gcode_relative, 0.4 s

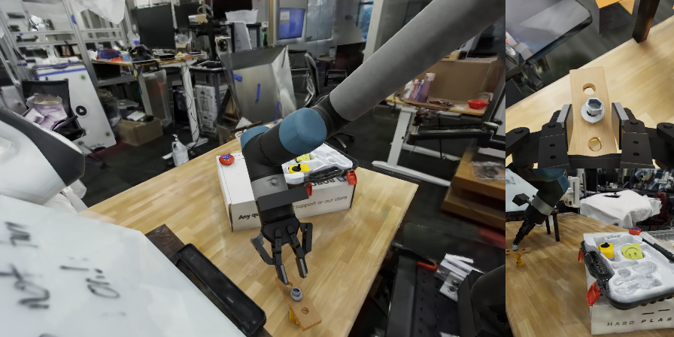R 383 143 129, -52 42 -74, 64 77 -2, 32. Camera 265 450 559, 48 -72 -50, -85 -53 -4

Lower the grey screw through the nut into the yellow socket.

G91 G1 X34.1 Y-25.9 Z35.5 A-0.3 B-0.2 C0.0 S50.2
